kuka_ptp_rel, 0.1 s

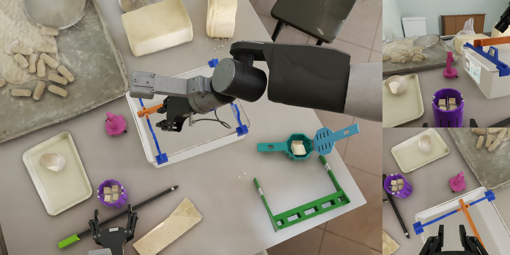R joints 102 40 -113 -96 86 39 13, 481 -25 180, 25 49 -83, 90 -44 2, 25. L joints 43 13 8 -117 -4 0 -1, 347 160 47, 92 -23 -31, -24 -97 0, 70. Camera 181 27 968, 30 -12 -94, -38 -93 0

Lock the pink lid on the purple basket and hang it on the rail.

R: PTP_REL {A1 -0.79, A2 -1.41, A3 0.87, A4 0.85, A5 1.95, A6 0.56, A7 -2.45}
R: GRIP(26.5)
L: GRIP(70.3)
